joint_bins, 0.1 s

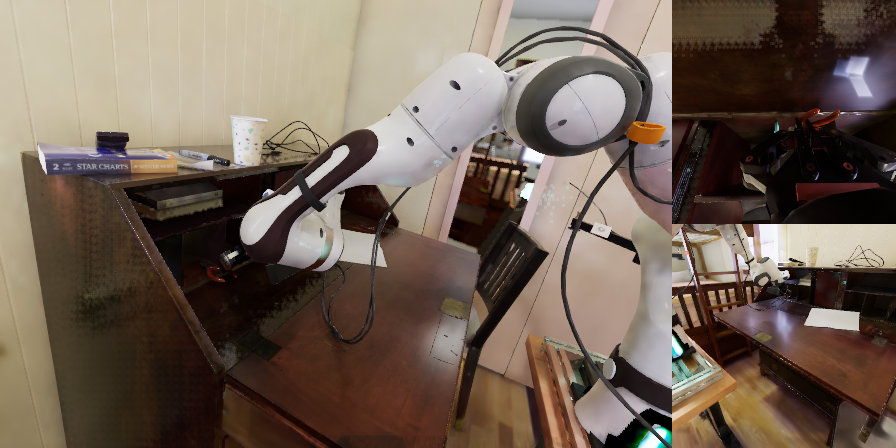R joints 17 47 -7 -97 48 188 -31, 796 54 41, 66 -4 -75, 7 100 1, 10. Camera 347 590 417, 33 -88 -33, -91 -40 15

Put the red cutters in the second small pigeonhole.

128 134 127 136 127 127 128 0
